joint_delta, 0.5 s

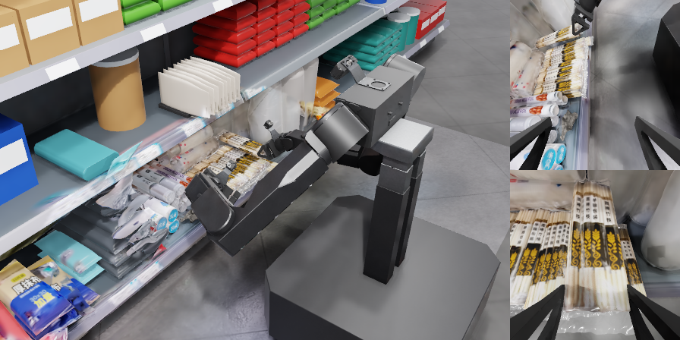R joints -12 12 12 -77 -14 -11 34, 637 -239 153, 80 -3 -60, -3 -100 1, 68. L joints 34 -47 -50 87 12 -51 3, 524 159 248, 20 -79 -57, -94 1 -34, 96. Torso joints 272. Base. Camera -409 1289 1325, 48 -67 -56, -81 -58 0

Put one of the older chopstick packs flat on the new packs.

R495373577521597408507459 L500500500500500500500501
